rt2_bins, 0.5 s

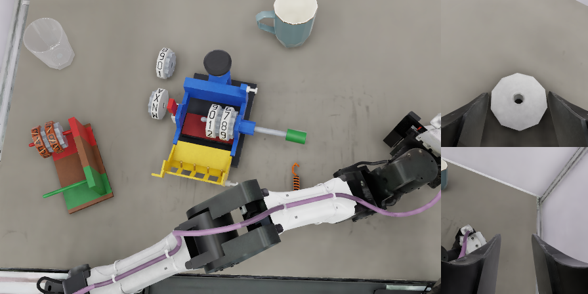R 216 -353 328, 99 9 -6, 11 -93 36, 39. L 311 -328 26, 67 -68 -28, -71 -70 -1, 75. Camera 14 6 891, 31 8 -95, 3 -100 -7

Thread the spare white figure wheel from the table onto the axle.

0 128 128 128 128 128 128 144 127 130 146 128 129 128 198
